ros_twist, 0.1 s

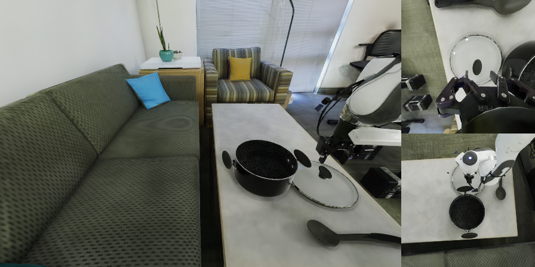R 610 -61 116, 0 0 -100, 28 96 0, 67. Camera 268 481 521, 83 -15 -54, -18 -98 -1

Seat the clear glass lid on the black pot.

twist: {linear: {x: 0.000, y: 0.000, z: 0.000}, angular: {x: 0.00, y: 0.00, z: 0.00}}
gripper: {position: 0.066}
